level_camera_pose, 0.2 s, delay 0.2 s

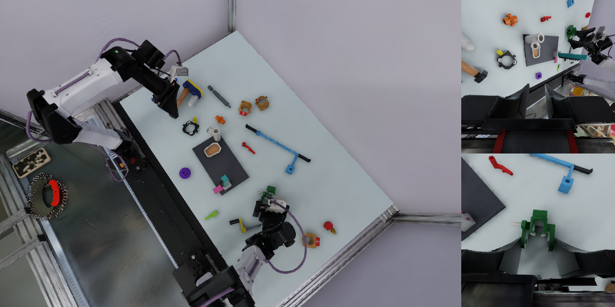R 151 923 41, 13 50 85, 99 -1 -15, 68. L -206 743 361, 64 72 -27, 42 -62 -67, 35. Camera 955, 0 97 26, 100 0 0
R538731260513550585599499485068 L448686340564572473542438433035

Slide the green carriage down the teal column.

R531712258511561579596513476028
